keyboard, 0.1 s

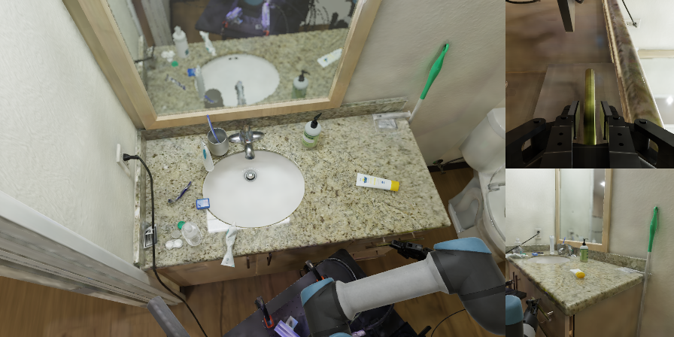R 574 1297 314, -91 2 41, 0 -100 3, 22. Camera 1213, 0 89 45, 100 0 0

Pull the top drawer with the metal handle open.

> w1 k1 z3
